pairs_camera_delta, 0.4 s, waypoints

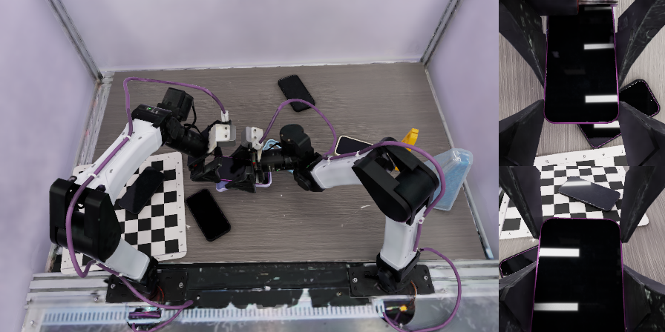R -50 15 948, -99 10 13, -2 -86 51, 75. L -77 -1 922, 74 35 58, 1 85 -52, 71. Camera 948, -4 -50 -86

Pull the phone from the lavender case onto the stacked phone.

R: position x=+1 y=-1 z=+0 rotation rx=-0.4 ry=-0.1 rz=+0.5 grip=-4 | L: position x=+0 y=-3 z=-1 rotation rx=+1.0 ry=+0.1 rz=-0.6 grip=-11
